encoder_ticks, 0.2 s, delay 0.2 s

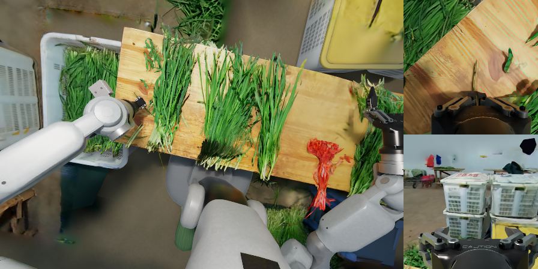R joints -68 78 55 106 6 -22 -40, 541 -318 206, 92 28 -26, 29 -96 2, 101. L joints 37 -5 34 -113 -148 0 -53, 262 408 9, 6 6 -100, 78 -63 1, 4. Camera 345 174 723, -18 -4 -98, 29 -96 -1
1276,2930,2668,3249,2113,1800,1587,101,2465,1987,2440,764,360,2045,1440,4

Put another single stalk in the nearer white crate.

1276,2930,2668,3249,2113,1800,1587,101,2463,1988,2438,765,360,2047,1440,1
